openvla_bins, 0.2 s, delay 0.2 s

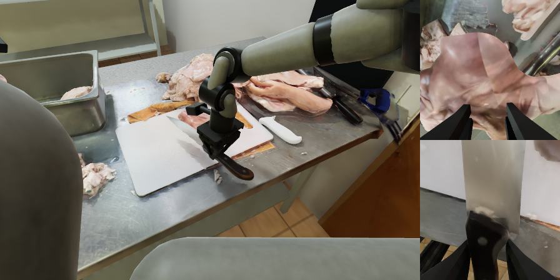R 19 32 550, -8 73 68, 72 -43 55, 35. L -568 -123 495, -25 48 84, 74 66 -16, 29. Base. Camera 502, 2 -69 -73

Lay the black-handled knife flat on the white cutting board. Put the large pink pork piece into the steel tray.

128 128 128 128 128 128 0 128 128 128 128 128 128 0 128 136 127
